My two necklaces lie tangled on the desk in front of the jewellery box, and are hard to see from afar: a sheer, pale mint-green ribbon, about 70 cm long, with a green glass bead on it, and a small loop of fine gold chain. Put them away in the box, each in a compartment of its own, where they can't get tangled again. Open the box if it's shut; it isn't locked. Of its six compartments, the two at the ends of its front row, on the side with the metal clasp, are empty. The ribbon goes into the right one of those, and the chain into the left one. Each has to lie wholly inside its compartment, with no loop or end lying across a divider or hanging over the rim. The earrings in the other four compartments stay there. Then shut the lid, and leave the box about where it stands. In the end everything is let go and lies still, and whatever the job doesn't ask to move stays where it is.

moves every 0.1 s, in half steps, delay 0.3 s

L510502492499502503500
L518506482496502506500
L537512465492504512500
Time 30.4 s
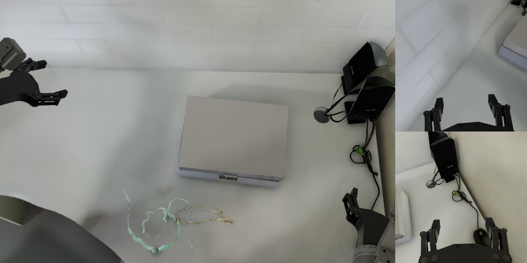C571 R583728294531559575592500461073e541716172 L428728356564559550560503420072e378704245

L550514453491506515500
L544510460494508511500
L542512461494508511494
L546516455491506515494
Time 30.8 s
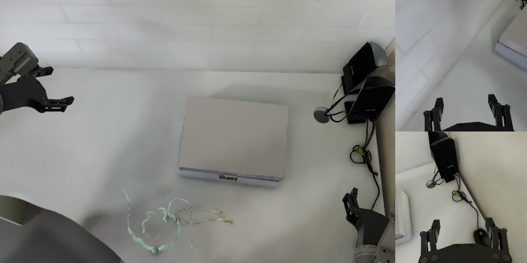C571 R583728294531559575592500461072e541716172 L433730352561564547559503419072e377704245

L556514448489508515500
L536508468495506509500
L537506469495506509500
L543514458492506512500
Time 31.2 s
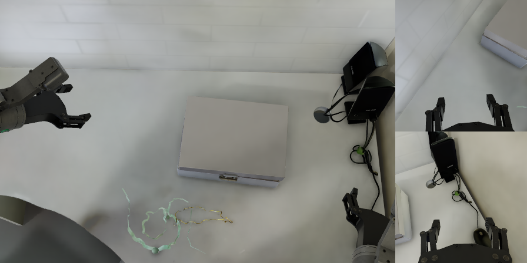C571 R583728294531559575592500461072e541716172 L442733343556573540555504417067e376703245

L559512449491508515500
L536506468495506509500
L539504469495508509500
L543512458493506514500
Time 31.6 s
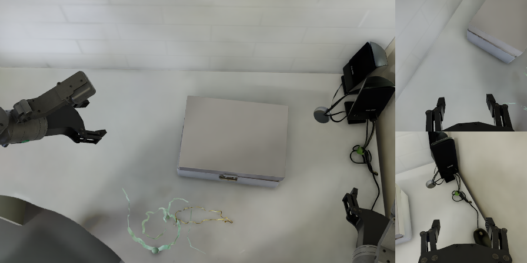C571 R583728294531559575592500461072e541716172 L450735335551579534552504415067e375702249

L557512450491508515500
L529512466491502515500e435382614
L529518460488502522494e459384636
L540524444487504527494e492404646
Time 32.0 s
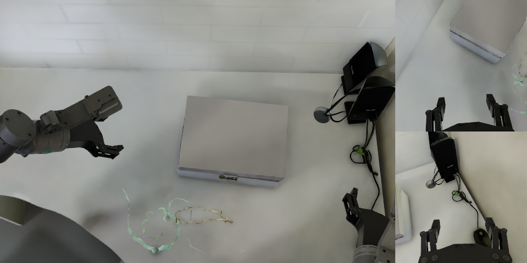C571 R583728294531559575592500461072e541716172 L459736328549582529547503412067e373698256

L547526435486508530500e522430647
L526522452491506525500e522444610
L528518458493506525500e544478594
L541514463495508519500
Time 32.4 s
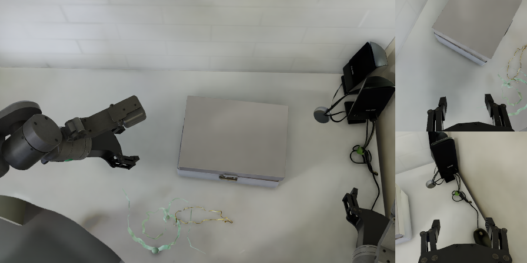C571 R583728294531559575592500461072e541716172 L467738322544587523545501411062e368686273

L558510458495510513500
L559512460500512515500
L561516464503514518500
L552516480514516518500e589482578
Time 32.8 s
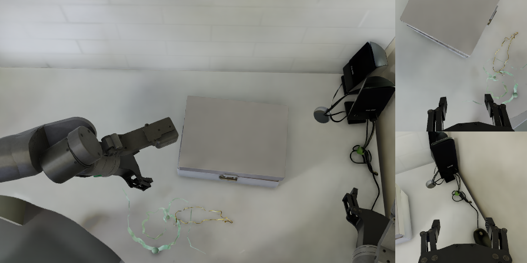C571 R583728294531559575592500461072e541716172 L474742312531594516542501409061e378683291

L540516498524516516500e579442586
L531516511528518516500
L527518513530520516500
L526518515530520516500
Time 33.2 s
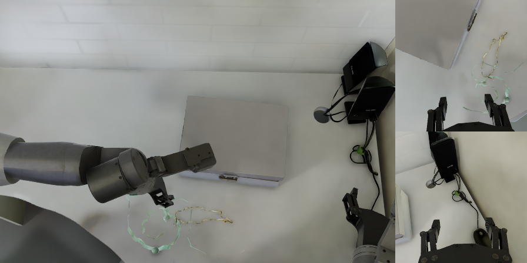C571 R583728294531559575592500461072e541716172 L484745306520596519533511406061e395685304

L523518514531520517500e617410553
L525516518533518517500e634402541
L524514520533520517500
L523514519530518516500
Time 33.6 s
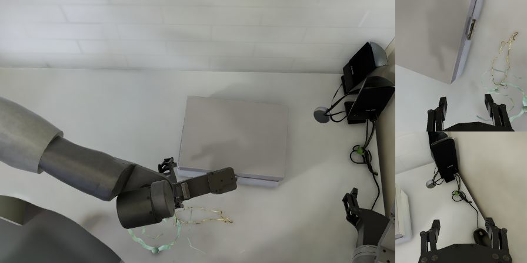C571 R583728294531559575592500461072e541716172 L490749307514593535519532407061e413672317

L519514514525514513500e622438486
L516510513522512510500e600450480
L514506514518510508500
L510506509514508507500
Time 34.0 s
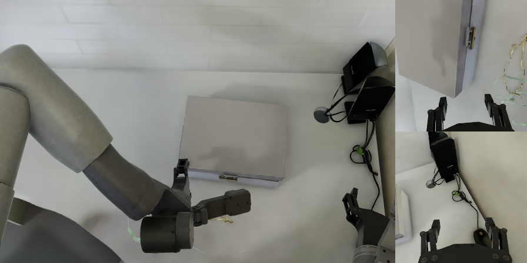C571 R583728294531559575592500461072e541716172 L494753309510586551506550414061e436659321

L509506505511506506500e551482481
L509504505510506504500e548484480
L507504506508506503500
L505506507508504503500
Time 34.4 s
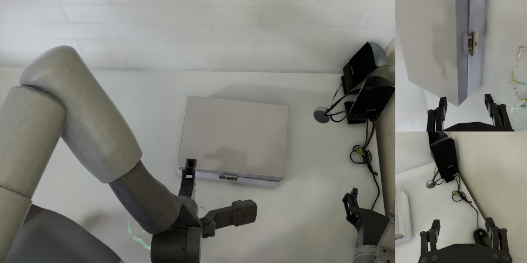C571 R583728294531559575592500461072e541716172 L497755311509579561496561421061e453652317

L507506506509504505500
L505504502506504504500
hold
hold
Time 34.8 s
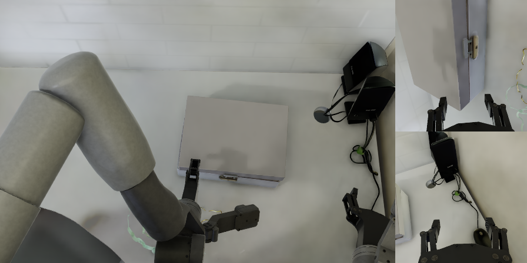C571 R583728294531559575592500461072e541716172 L499755312509575565491566425061e460650314

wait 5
L502506510508498499500
L505514522516498498500
L508516529521500498500
L506518534519500499500
